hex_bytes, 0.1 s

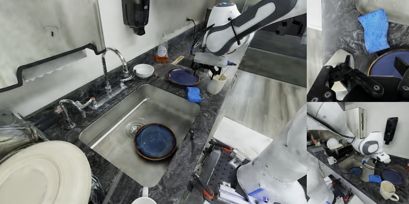R 291 407 698, 7 98 16, -92 1 39, 88. Camera 533, 3 65 76, 100 -5 0

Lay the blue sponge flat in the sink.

8278178377F684F7BD01A
